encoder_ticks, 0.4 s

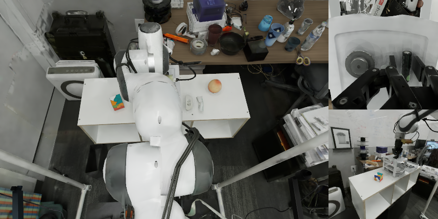R joints -4 27 8 -93 -5 120 3, 677 29 489, 0 0 -100, -3 100 0, 32. Camera 128 -20 1315, 46 0 -89, 0 -100 0
1998,2351,2142,984,1987,3418,2085,32

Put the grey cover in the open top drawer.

1996,2345,2144,982,1992,3415,2081,32
